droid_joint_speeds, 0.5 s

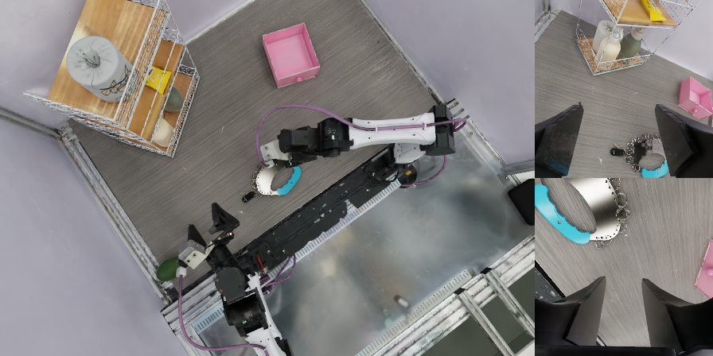R joints 56 90 80 -58 6 -18, 212 -46 154, 29 25 -93, 93 -32 20, 46. L joints -12 16 47 -39 -14 -28, 184 291 301, 99 3 -14, 9 -90 42, 85. Camera 90 154 1181, 9 -6 -99, -58 -81 0

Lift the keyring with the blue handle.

[0.25, 0.43, 0.20, -0.17, -0.08, -0.29, 0.45, 0.00, 0.00, 0.00, 0.00, 0.00, 0.00, 0.00]
